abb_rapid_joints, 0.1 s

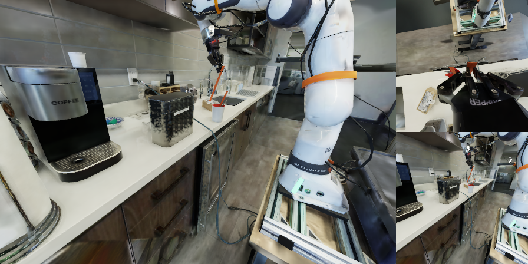R joints -9 17 -11 -72 -6 67 -15, 498 -201 337, -42 -2 -91, 11 99 -7, 17. Camera 90 635 354, 49 -77 -40, -83 -55 5
MoveAbsJ [-8.7,16.8,-11.0,-71.7,-6.5,67.1,-15.1], vmax, fine, tool0;
g_MoveTo 17.0;

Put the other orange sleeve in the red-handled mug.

MoveAbsJ [-11.4,27.3,-12.3,-58.6,-9.1,59.8,-19.7], vmax, fine, tool0;
g_MoveTo 0.0;
